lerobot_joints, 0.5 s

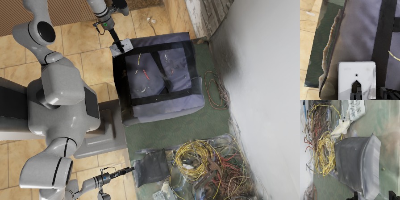R joints -30 96 -160 -43 -126 62 269, 115 -362 70, 82 1 -57, -57 -2 -82, 62. L joints -23 -32 96 119 70 78 -231, 253 268 390, 14 -18 -97, 14 -97 20, 43. Camera 286 -199 1104, 6 22 -97, 97 -25 0
{"right_j1.pos": -30.1, "right_j2.pos": 95.9, "right_j3.pos": -160.0, "right_j4.pos": -43.2, "right_j5.pos": -125.8, "right_j6.pos": 62.0, "right_j7.pos": 269.0, "right_grip.pos": 100, "left_j1.pos": -22.8, "left_j2.pos": -32.0, "left_j3.pos": 96.1, "left_j4.pos": 119.1, "left_j5.pos": 70.1, "left_j6.pos": 78.3, "left_j7.pos": -230.9, "left_grip.pos": 69}

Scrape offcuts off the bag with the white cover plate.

{"right_j1.pos": -28.6, "right_j2.pos": 94.8, "right_j3.pos": -157.3, "right_j4.pos": -36.6, "right_j5.pos": -128.9, "right_j6.pos": 63.1, "right_j7.pos": 277.0, "right_grip.pos": 100, "left_j1.pos": -18.5, "left_j2.pos": -32.1, "left_j3.pos": 94.0, "left_j4.pos": 120.2, "left_j5.pos": 70.8, "left_j6.pos": 76.0, "left_j7.pos": -229.5, "left_grip.pos": 69}
